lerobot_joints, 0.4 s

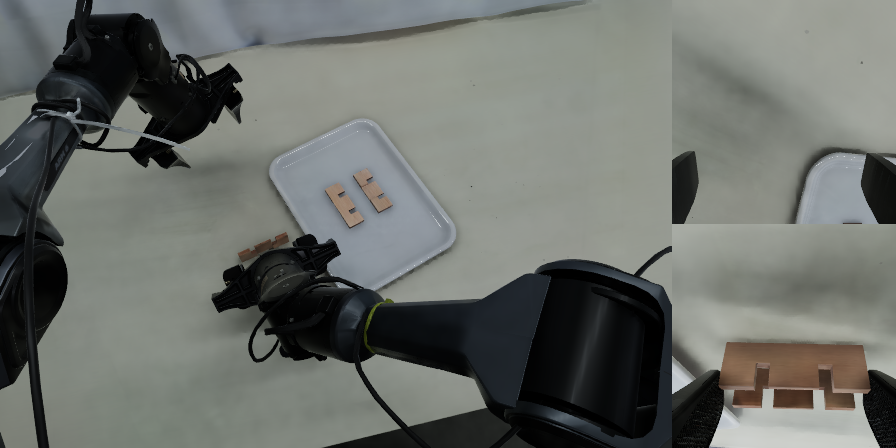R joints 59 129 -78 -62 26 -85, 323 78 31, 58 17 -80, -31 95 -3, 74. L joints -14 132 -112 -7 62 -49, 491 145 106, 19 -16 -97, 54 -80 24, 85. Camera 78 21 653, 42 -6 -90, -13 -99 0
{"right_j1.pos": 58.5, "right_j2.pos": 128.9, "right_j3.pos": -77.7, "right_j4.pos": -62.2, "right_j5.pos": 26.1, "right_j6.pos": -84.9, "right_grip.pos": 74, "left_j1.pos": -13.9, "left_j2.pos": 131.9, "left_j3.pos": -112.0, "left_j4.pos": -6.8, "left_j5.pos": 61.8, "left_j6.pos": -48.7, "left_grip.pos": 85}

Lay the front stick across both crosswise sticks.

{"right_j1.pos": 56.8, "right_j2.pos": 121.9, "right_j3.pos": -77.0, "right_j4.pos": -50.4, "right_j5.pos": 26.5, "right_j6.pos": -91.7, "right_grip.pos": 63, "left_j1.pos": -13.9, "left_j2.pos": 131.9, "left_j3.pos": -112.0, "left_j4.pos": -6.8, "left_j5.pos": 61.8, "left_j6.pos": -48.7, "left_grip.pos": 86}
